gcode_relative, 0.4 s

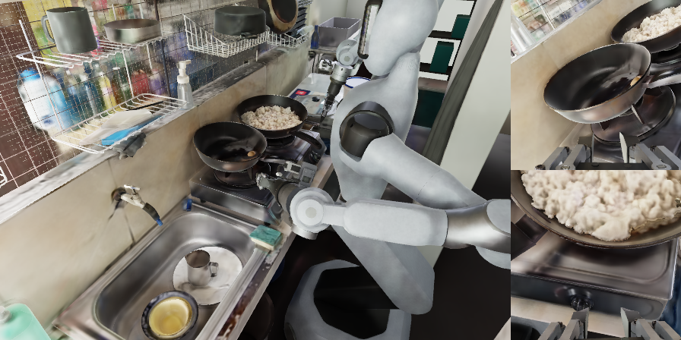R 245 -323 382, 23 7 -97, 19 -98 -2, 34. L 253 257 440, 70 -63 -33, -70 -56 -44, 27. Camera -82 953 998, 37 -73 -57, -89 -46 0

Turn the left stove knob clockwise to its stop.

T1 G91 G1 X-9.5 Y17.9 Z-54.7 A-0.1 B6.2 C-7.4 S28.5
T2 G91 G1 X-10.6 Y-36.3 Z-44.7 A5.5 B-3.1 C-6.1 S16.1
